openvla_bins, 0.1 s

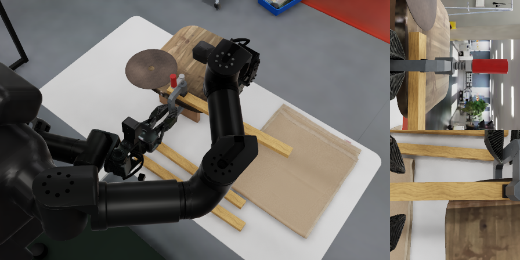R 97 -66 1242, -6 46 88, 56 -72 41, 55. L -71 -69 1313, 57 -66 50, 82 47 -32, 14. Camera 1270, -1 -54 -84

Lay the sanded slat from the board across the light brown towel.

128 134 136 128 128 128 147 128 128 128 128 128 128 0
